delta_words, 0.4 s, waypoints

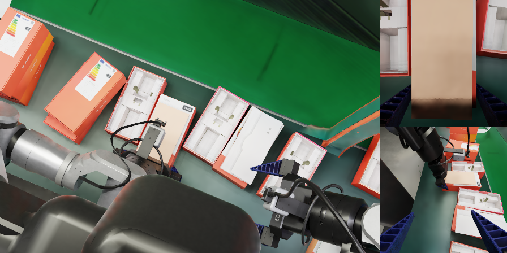R 114 957 49, -78 57 25, 30 -1 95, 103. L -88 1137 141, 17 91 38, 92 0 -39, 99. Camera 1175, 0 98 19, 100 0 0

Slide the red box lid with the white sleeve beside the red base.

R right 0 open 1 L up 23 away 1 tipaway 0 close 1
